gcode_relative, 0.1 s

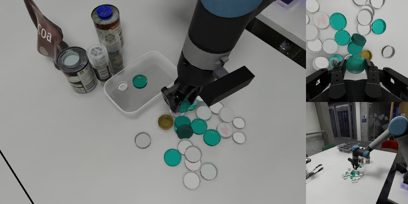R 601 166 86, 14 -2 -99, 98 -16 15, 36. Camera 808 298 547, -30 -34 -89, -74 67 -1

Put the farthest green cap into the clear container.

G91 G1 X-1.1 Y-17.3 Z-2.2 A0.2 B1.0 C-0.3 S0.0
